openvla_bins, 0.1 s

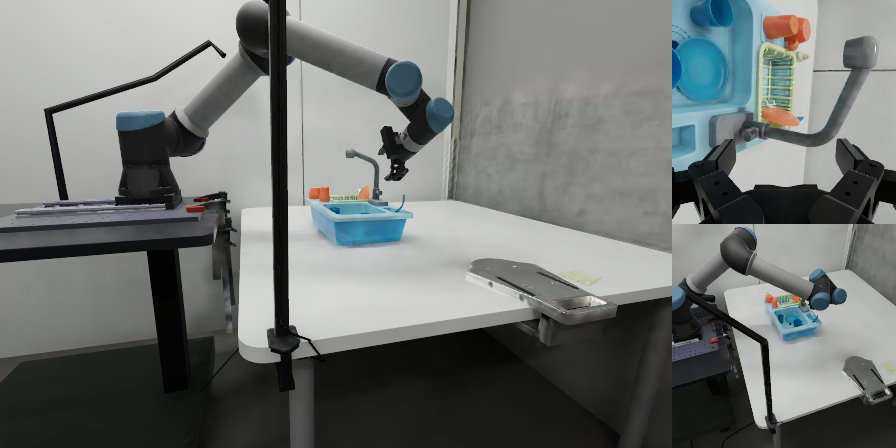R 159 -191 1059, -36 30 88, -20 -95 25, 84. Camera 290, 1 -97 -23

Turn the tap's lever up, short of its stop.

128 128 128 128 128 128 255
